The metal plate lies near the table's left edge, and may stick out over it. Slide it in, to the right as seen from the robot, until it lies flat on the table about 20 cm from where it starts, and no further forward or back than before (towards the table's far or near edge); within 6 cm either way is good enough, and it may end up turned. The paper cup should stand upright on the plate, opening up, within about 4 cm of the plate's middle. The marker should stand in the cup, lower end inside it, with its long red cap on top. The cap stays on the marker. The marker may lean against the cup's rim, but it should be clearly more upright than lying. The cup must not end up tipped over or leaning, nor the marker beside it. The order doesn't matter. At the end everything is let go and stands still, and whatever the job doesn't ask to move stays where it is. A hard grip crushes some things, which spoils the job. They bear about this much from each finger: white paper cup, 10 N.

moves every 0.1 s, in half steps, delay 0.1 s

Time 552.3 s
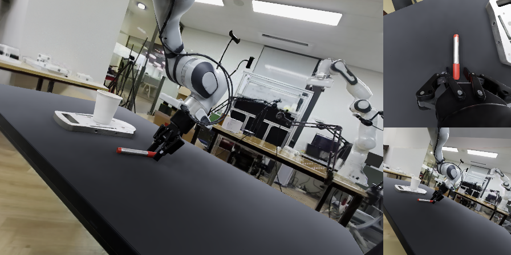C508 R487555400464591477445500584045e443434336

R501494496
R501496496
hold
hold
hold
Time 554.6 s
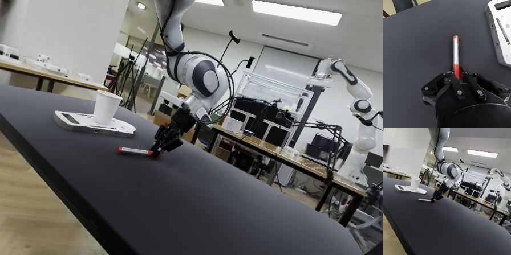C508 R487554399464590477445500584017e444434335

R502506501
R502504501
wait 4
R500468500
R500436500
R493390502504496499490
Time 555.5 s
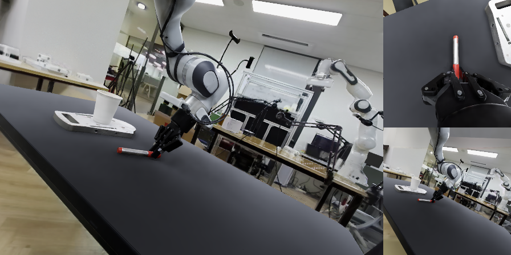C508 R488553400464590476444500583017e443432335

R487350503508492500490
R462344508525474501490
R437354512536458504490
R414378510546446504490
R402400509550440505490
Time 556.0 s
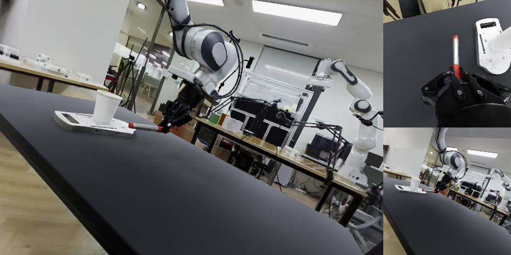C508 R485529407467593484431488571017e439420329

R398414508553438504490
R401420506555438505490
R402424509554440507490
R402424510556442509490
R405426513558442509490
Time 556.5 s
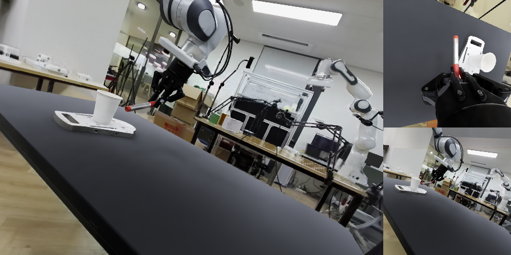C508 R468513414468595502408468525017e432403318

R407428514559442510490
R409432515558442509490
R409434515558444508490
R410438517558444508490
R410442517558444508490
